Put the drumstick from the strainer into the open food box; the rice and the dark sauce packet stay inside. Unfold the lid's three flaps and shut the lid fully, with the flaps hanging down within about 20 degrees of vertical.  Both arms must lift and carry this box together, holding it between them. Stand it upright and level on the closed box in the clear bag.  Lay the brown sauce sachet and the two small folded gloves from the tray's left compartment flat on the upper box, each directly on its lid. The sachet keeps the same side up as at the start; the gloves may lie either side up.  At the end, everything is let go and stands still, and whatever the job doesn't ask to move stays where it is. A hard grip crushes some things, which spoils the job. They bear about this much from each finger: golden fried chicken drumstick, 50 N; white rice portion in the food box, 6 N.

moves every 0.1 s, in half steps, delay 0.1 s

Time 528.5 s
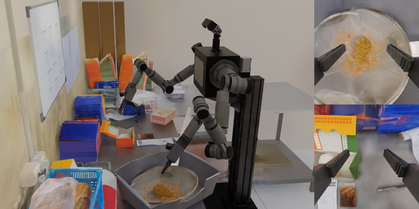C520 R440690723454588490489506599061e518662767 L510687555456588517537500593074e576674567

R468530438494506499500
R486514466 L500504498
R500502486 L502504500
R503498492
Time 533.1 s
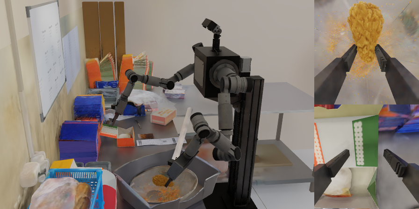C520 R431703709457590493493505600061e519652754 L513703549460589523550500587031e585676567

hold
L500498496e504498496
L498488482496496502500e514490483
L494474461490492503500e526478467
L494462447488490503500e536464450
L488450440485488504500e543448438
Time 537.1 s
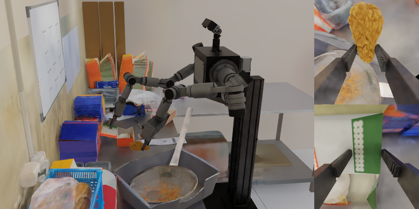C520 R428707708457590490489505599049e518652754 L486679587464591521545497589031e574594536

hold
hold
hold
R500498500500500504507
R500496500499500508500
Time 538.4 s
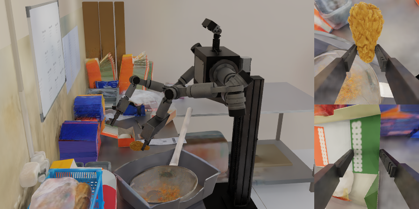C520 R430705708453581466479528594046e527666760 L486679587464591521545497589031e574594536

hold
hold
R500498500500500500518 L500500500500500500490
R500500500500500500518
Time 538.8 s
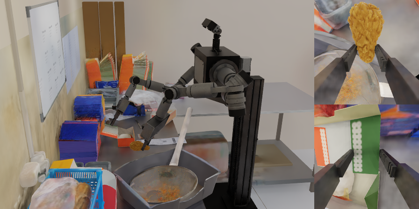C520 R429705709452581465480529593049e527666761 L486679587464591521545497589031e574594536

R500500500500500500510 L500500500500500500471
L500500500500500500471
L500500500500500500472
hold
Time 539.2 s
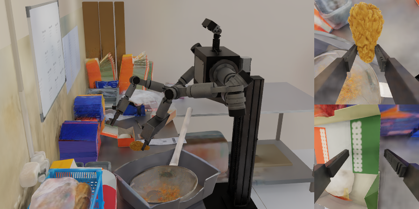C520 R429705709452581465480529593063e527665760 L486679587464591521545497589030e574594536

R498502500513504495500
R498506500527508491500
R496504498531508491500
R494502497529506491500
R496502500517504496500
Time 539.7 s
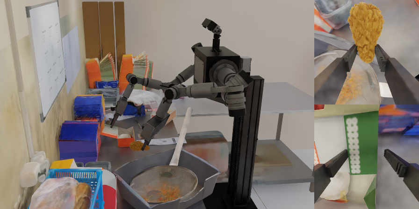C520 R429707709457588483487513598063e522658757 L486679587464591521545497589030e574594536

R498504502508502499500
R499502506508502501500
R501498510508502501500
R503494512510502501500
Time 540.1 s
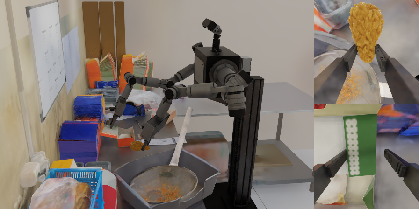C520 R429707710457590491489505599063e519653754 L486679587464591521545497589030e573594536

R501490512514504502500
R503486510512504501500 L493504525500498498490
R503482508510502501500 L486506553
R505482511506502501500 L482510574498498496490
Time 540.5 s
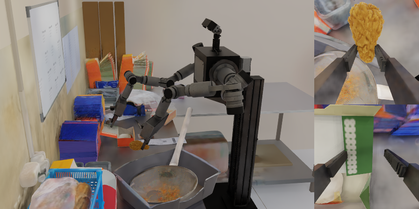C520 R429705712456590500491496600063e518651753 L485680591465591521543496590030e569592538

R505480513504502500500 L479512582499498494490
R502482514498500500492e511508495 L478512588500500496490
R502484514492496499492e514516502 L478512588500498496490
R505490513486496497482 L479512586498498496490
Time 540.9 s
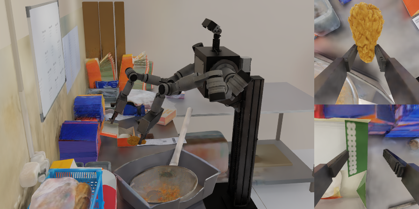C520 R430700715456590500491495599058e519651752 L481682609467592520541494591030e554583548

R505492511482496498484 L478512588498498496490
R500496514486496498491 L478514588499498494490
R500502514494498497500 L479514586
R500502514496500500500 L480512588500498496490
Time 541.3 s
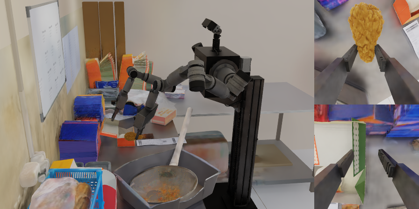C520 R430699717457590490488505599042e521655755 L476684627470594519539494592030e538578564

R498500514 L478512588500498496490
R501496512498498500500 L479512586498498496490
R503488510 L480512588499498494490
R510470503 L484512577501498494490
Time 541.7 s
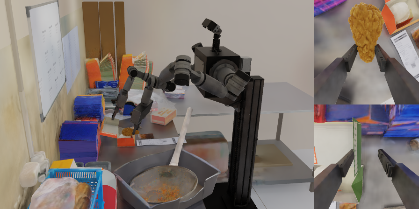C520 R430698720457589488487507599041e521657756 L470686646472594518536493593030e527577581

R514454498 L485512565
R508470499 L492506535
R502494498 L501502508
hold
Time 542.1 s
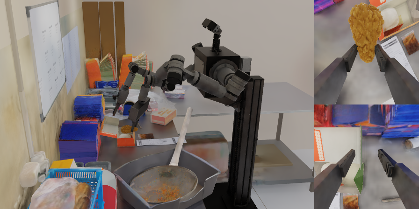C520 R432692721457590488488508599041e520656756 L468688657474595518536492593030e522579592

hold
hold
R498496516480502498492
R499494530462504494492
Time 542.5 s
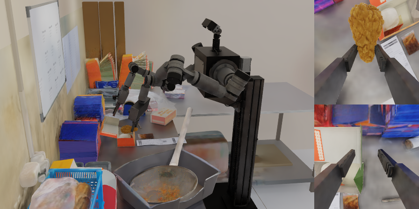C520 R432692720457589485487511599039e521657757 L468688657474595518535492593030e522580592

R497510528454506493486 L493504527
R494524515450506495488 L486510553
R496540502449506492483 L484512575
R497548492449506492487 L483514583
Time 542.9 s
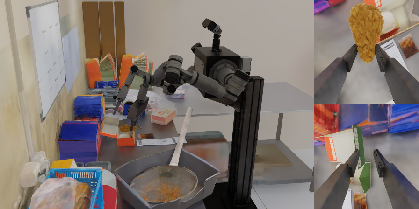C520 R431695724460581457492544589022e524664763 L466689664474595518535492593030e520581598

R497548490450506495488 L481516586
R495546487454506495492 L481516586
R494546481470504495491 L483516587
R493544475486502497495 L484516589
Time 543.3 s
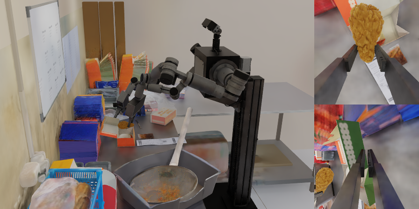C520 R431705721461563433498572569002e529670767 L461692682474595518535492593030e517588615

R494524485 L485520587
R499506494 L485524581500502498490
L491542561
L498556540
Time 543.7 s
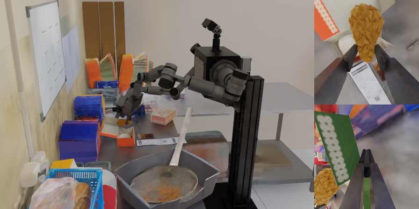C520 R430710719462561431499575567000e529671768 L456696699474595518535492593030e516598631

L502558522
L502558514
L501548506
L502542502
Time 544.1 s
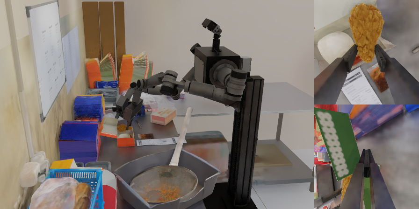C520 R430710719462561431499575567000e529671768 L457708704475595518535491593030e517609638

L502536502
L502532502
L502518502500502500514
L500504500500502500511
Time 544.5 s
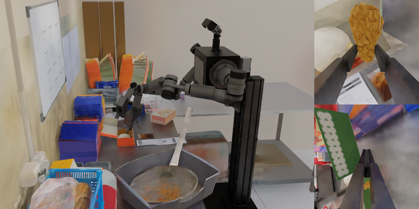C520 R430710719462561431499575567000e529671768 L457715704475595518535491593031e518614640

L500500500500500500508
hold
hold
hold
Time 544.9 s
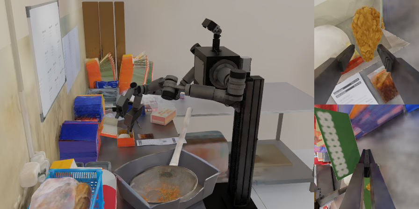C520 R430710719462561431499575567000e529671768 L457716704475595518536491593041e518614640

L500480500
L500460500
L493442491500494502500
L490430481500490504500
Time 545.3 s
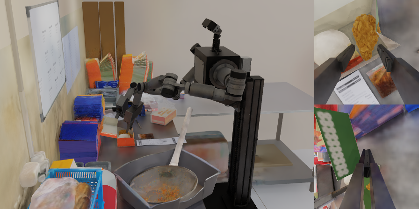C520 R430710719462561431499575567000e529671768 L457710704475595518536492593041e518610639

L476432461499480508500
L465438448499472510500
L450468438499470510507
L441496433499470510507
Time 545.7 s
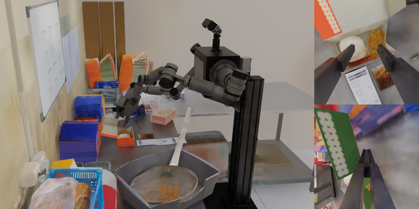C520 R430710719462561431499575567000e529671768 L451698696467594513520493598043e517599635

L441510435499470510509
L441514435499470510506
L453514447499478508507
L464512460499482506505
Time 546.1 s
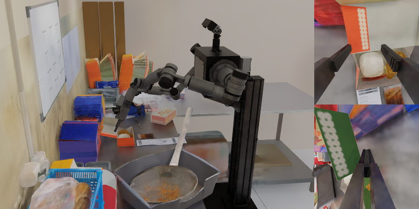C520 R430710719462561431499575567000e529671768 L439699682458591504498495600054e517599633

L480506480500490502500
L496502496
hold
hold
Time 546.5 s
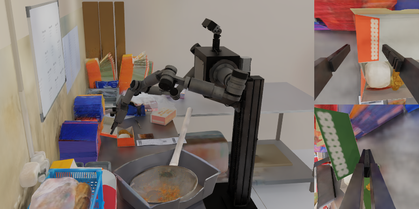C520 R430710719462561431499575567000e529671768 L434700677456590501492495600058e516602634

hold
L496510502
L492520503500496500500
L492524501
L494524503500496500500
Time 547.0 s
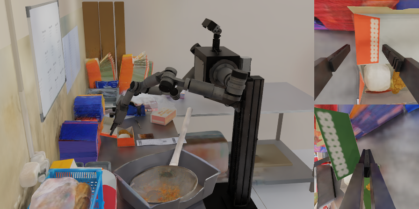C520 R430710719462561431499575567000e529671768 L433702678456590501490494599058e516604635

L496518502
L500510500
L500506500
L500504500
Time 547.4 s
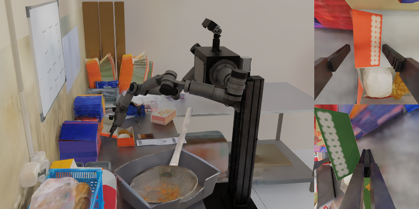C520 R430710719462561431499575567000e529671768 L432705678456590500489494599058e517608637

L498504500
L498504500
L500506500
L500506500
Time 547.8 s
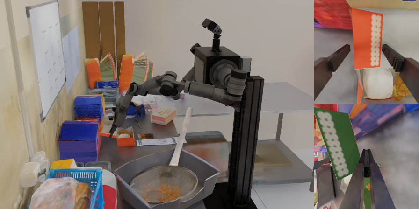C520 R430710719462561431499575567000e529671768 L432706678456590500489494599058e517609637

L500504500500500500485
L500502500500500500485
L500500500498500500492
hold
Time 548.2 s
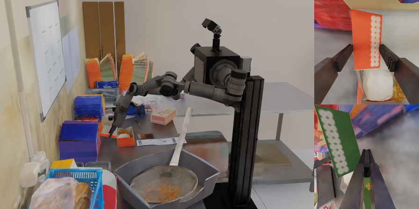C520 R430710719462561431499575567000e529671768 L431706678456590500488494599047e517610637

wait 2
L500500500500500500507
L500500500500500504500
L500496500499500506500
L502494500505504509500
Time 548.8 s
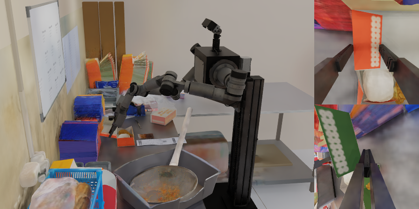C520 R430710719462561431499575567000e529671768 L431706678454589499488495599046e517608637

L502492500511504511500
L502490498517506512500
L502488502523508513500
L500486500525510509500
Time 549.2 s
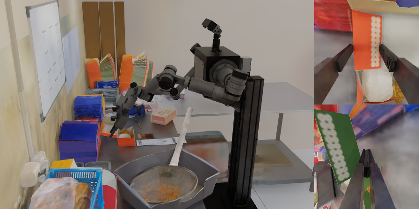C520 R430710719462561431499575567000e529671768 L433706679448585510493484599046e516600632

L502492496526512505500
L502496496516506504500
L506500497
L506500501e503494510
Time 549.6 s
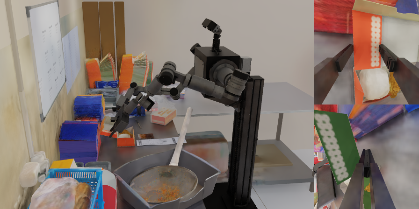C520 R430710719462561431499575567000e529671768 L433704678445580524500471596046e515595625

L506502501e504492517
L504500502
L506502501
L504502500
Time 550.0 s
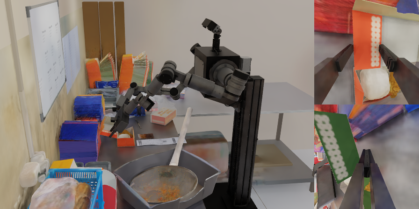C520 R430710719462561431499575567000e529671768 L433704678445580524499471596046e515594626

hold
hold
hold
hold
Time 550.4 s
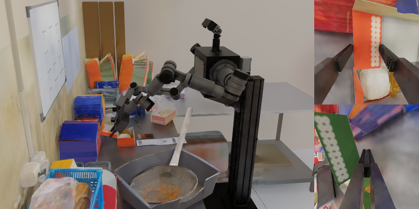C520 R430710719462561431499575567000e529671768 L433704678446580524500471596046e515594626

hold
hold
L500500500500498500518e504494515
L500500500500498500518e504494515
L500500500498502500510
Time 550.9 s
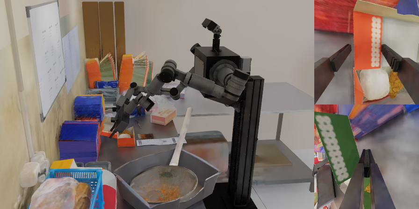C520 R430710719462561431499575567000e529671768 L433704678445580524498470596058e516593627

hold
Le499502494
Le499504492
L490498497494494497500
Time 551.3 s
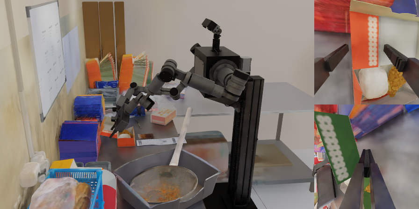C520 R430710719462561431499575567000e529671768 L433704679446580524500471596063e516593628

L498502500489496493500
L510512505484492484500e492548495
L506514501476490479500
L508514503474490479500
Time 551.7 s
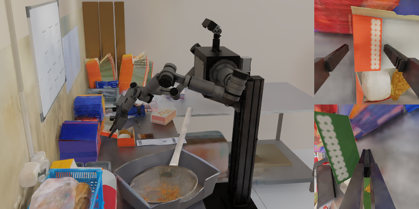C520 R430710719462561431499575567000e529671768 L431704677450585512494483598063e516599629

L513516505485494486500
L514514503495498493500
L508508497494500495500
L507504491492500495500
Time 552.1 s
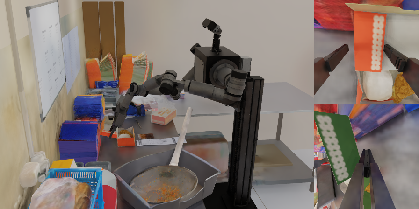C520 R430710719462561431499575567000e529671768 L431706677455589500489494599063e517608636

L511500491490498495500
L513496491488498495500
L513492495490500495500
L514490498492498497500
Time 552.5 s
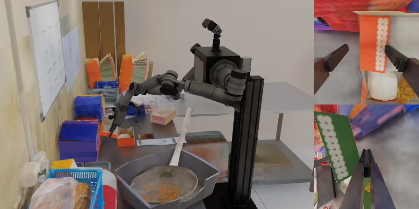C520 R430710719462561431499575567000e529671768 L432704675456590493486502599063e518609640

L515490496494500497500
L513488493496502496500
L511486489500502496496
L513486489504502496500
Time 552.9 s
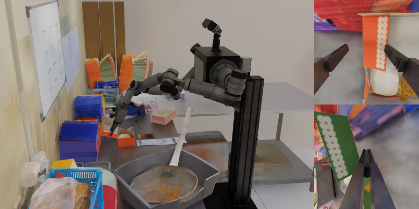C520 R430710719462561431499575567000e529671768 L434701673457589489486506599063e518606641

L511488489510504499486
L509490493514506500487
L507492491514506500486
L507496489512504499490
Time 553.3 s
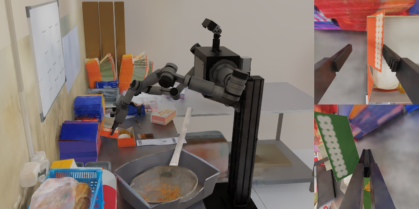C520 R430710719462561431499575567000e529671768 L435699671456590496488498599048e517598633

L507500489506504499495
L507502489
L505502488504502496500
L505502488
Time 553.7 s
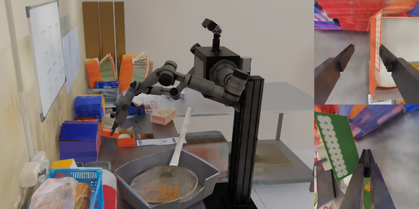C520 R430710719462561431499575567000e529671768 L436698668456590501489494599043e516594627

L509494491
L513488495502502498500
L514472502
L517456508
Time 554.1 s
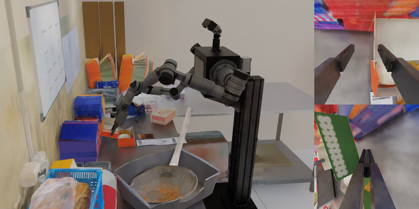C520 R430710719462561431499575567000e529671768 L437696666456590503490492599042e516591623

L511472507
L506492503
L506502501
L506504503
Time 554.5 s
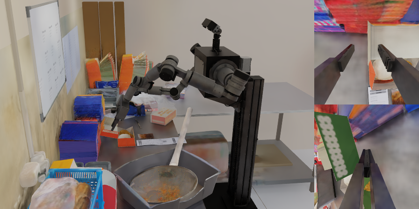C520 R430710719462561431499575567000e529671768 L437691667455589503490492599042e517587623

L506502503
L508502503
L506502503
hold
hold
